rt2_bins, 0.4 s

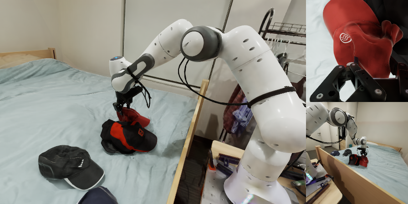R 685 -209 100, -4 -21 -98, 20 96 -21, 58. Camera 200 516 589, 35 -84 -43, -90 -43 10

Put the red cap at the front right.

0 115 113 166 128 128 128 200
